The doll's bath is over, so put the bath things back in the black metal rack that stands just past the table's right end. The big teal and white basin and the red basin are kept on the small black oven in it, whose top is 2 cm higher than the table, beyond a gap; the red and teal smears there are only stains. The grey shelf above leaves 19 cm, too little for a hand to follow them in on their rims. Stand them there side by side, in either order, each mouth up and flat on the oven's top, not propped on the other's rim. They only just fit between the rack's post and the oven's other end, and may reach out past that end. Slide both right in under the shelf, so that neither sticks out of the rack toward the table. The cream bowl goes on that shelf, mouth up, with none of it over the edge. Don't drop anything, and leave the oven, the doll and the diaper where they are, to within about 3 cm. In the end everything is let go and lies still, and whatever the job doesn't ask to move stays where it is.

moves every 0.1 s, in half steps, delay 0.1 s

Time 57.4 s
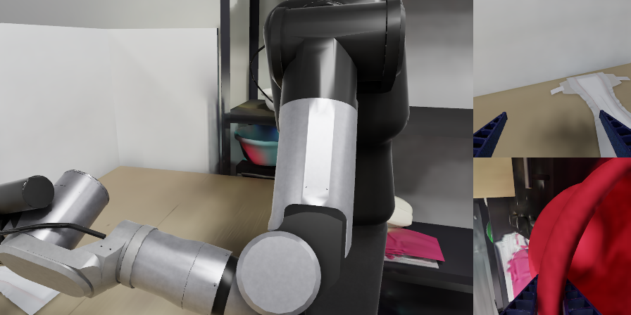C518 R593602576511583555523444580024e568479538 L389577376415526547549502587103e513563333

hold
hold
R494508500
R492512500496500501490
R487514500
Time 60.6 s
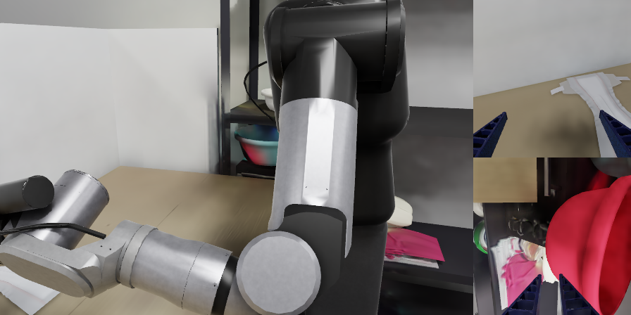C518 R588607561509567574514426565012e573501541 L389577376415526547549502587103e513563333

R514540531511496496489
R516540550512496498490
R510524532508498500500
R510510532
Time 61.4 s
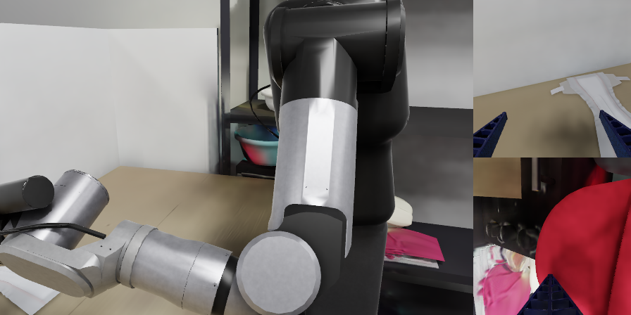C518 R592616575508562578512422561000e575511541 L389577376415526547549502587103e513563333

R518494549
R514496538
R510494524
R509494522
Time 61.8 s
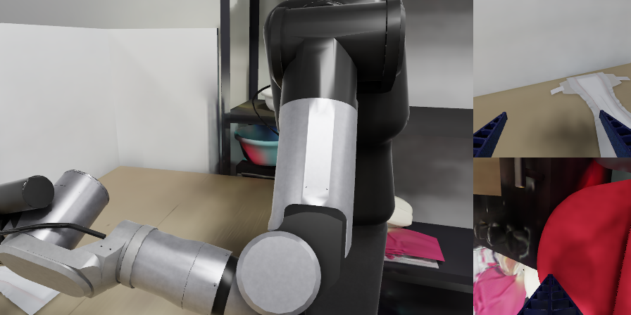C518 R595616583508562578512422561000e575510541 L389577376415526547549502587103e513563333

R509496522
R508494525
R507494523
R509494520
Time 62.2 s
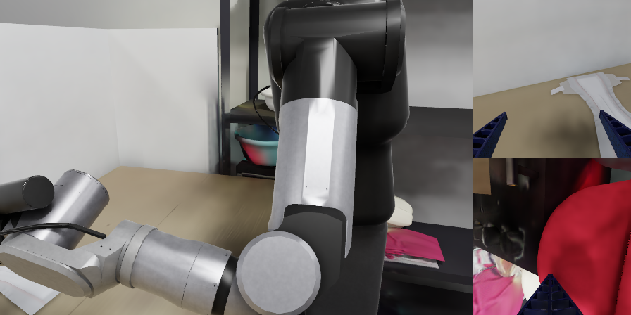C518 R596617585508562578512422561000e575510541 L389577376415526547549502587103e513563333

R509492520
R509492520
R507494517
R506494511
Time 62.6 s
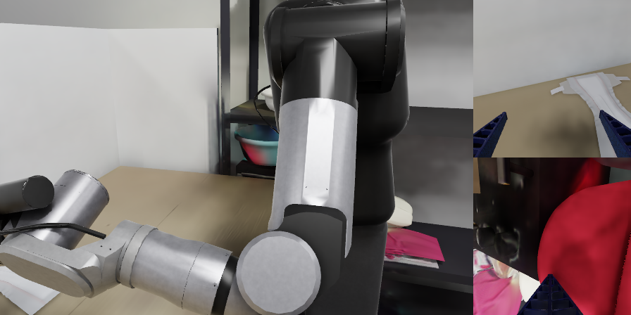C518 R596617588508562578512422561000e575509541 L389577376415526547549502587103e513563333

R504494507
R504496505
R504496505
R504494505
R503496503
R501496504
R501496504
R492496475500500500514
R483494445500500500513
R484504444496502499510
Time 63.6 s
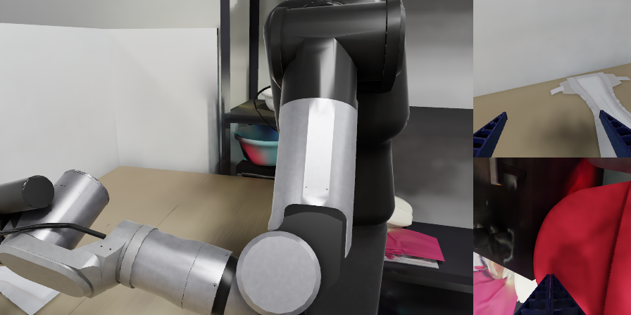C518 R596614587508560580511420559008e575509541 L389577376415526547549502587103e513563333

R484502442496502499519
R475492434499500503518
R479500441495500504510
R483482447494500502525
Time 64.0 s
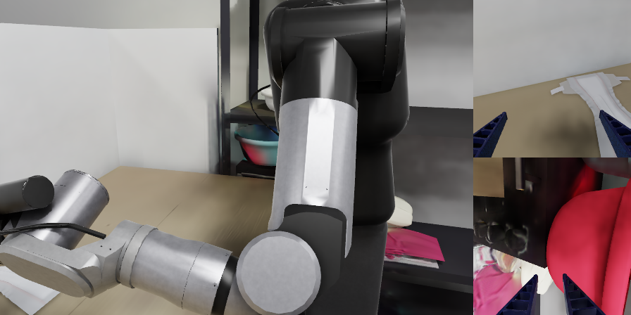C518 R592612575508560580512420559030e574508541 L389577376415526547549502587103e513563333

R483454445497500499524
R483446438496500499536
R483444440494500502525
R490468461496500501513
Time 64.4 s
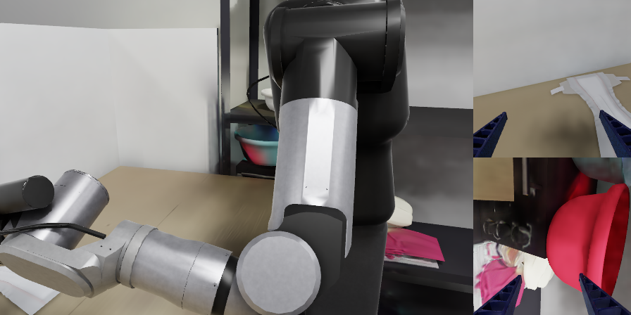C518 R589602567508560580511420559070e574505541 L389577376415526547549502587103e513563333

R498496480
R499506490
R499508490
R499506490
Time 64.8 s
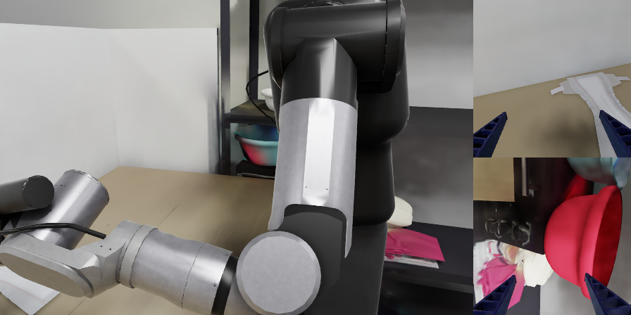C518 R589599564508560580511420559077e574502541 L389577376415526547549502587103e513563333

R499506490
R498504492
R499504496
hold
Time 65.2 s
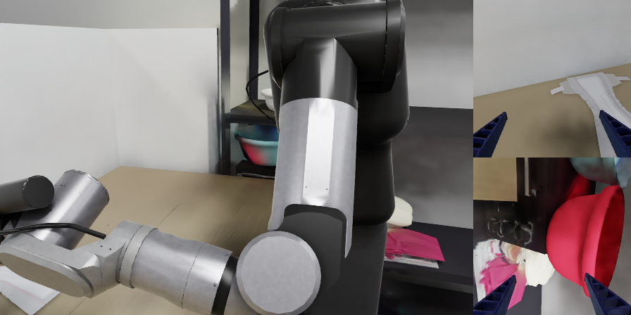C518 R589600564508561579511420560077e574502541 L389577376415526547549502587103e513563333

hold
hold
hold
hold
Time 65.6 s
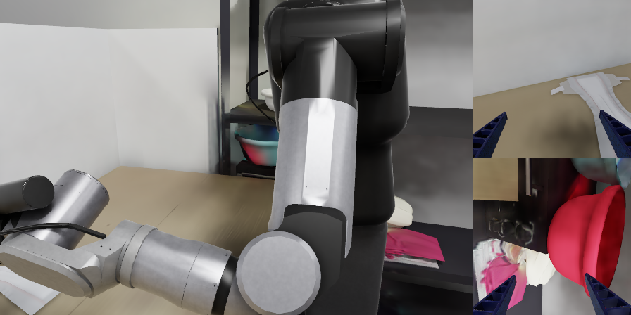C518 R589600563508561579511421560077e574502541 L389577376415526547549502587103e513563333

hold
hold
hold
hold
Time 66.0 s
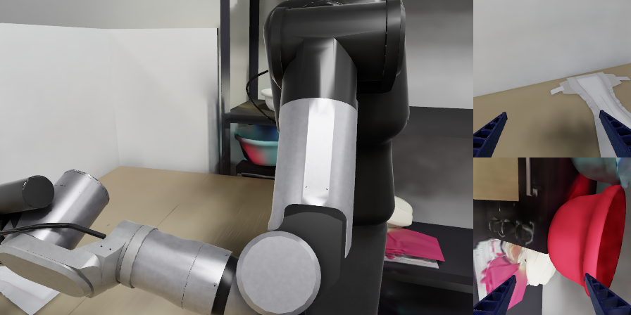C518 R589600563508561579511421560077e574502541 L389577376415526547549502587103e513563333

hold
hold
hold
hold
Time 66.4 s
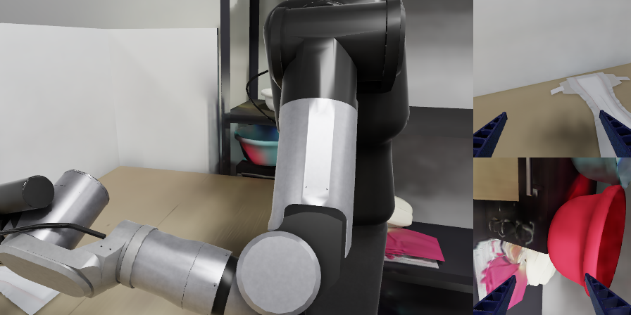C518 R589600563508561579511421560077e574502541 L389577376415526547549502587103e513563333

done
